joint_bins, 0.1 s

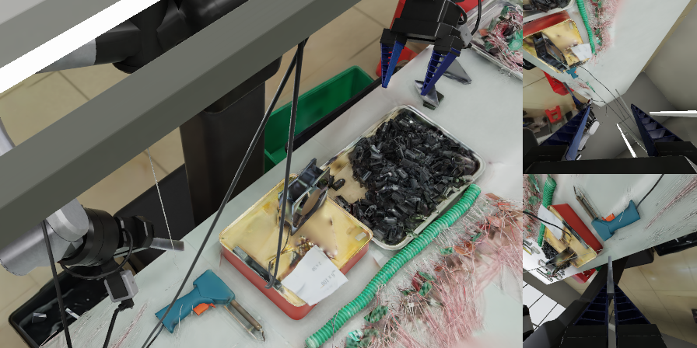R joints 67 -92 -47 -106 46 -73 105, 157 -382 201, -1 53 -85, -57 -70 -42, 10. L joints -56 61 -3 -128 97 79 -60, 352 41 443, 33 -71 -62, 88 0 47, 80. Camera 717 -630 1227, -42 40 -82, 69 72 0

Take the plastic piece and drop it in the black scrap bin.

129 136 141 134 128 119 123 0 128 128 128 128 128 128 128 200
